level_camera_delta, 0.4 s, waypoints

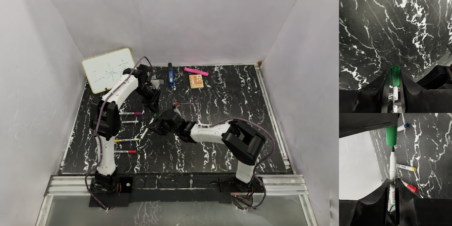R -122 852 433, -68 51 52, 47 85 -22, 9. L -94 849 523, 51 86 -7, 79 -50 -37, 13. Camera 954, -3 86 51, 100 3 0

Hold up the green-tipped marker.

R502498504500500500491 L500500500500500500487
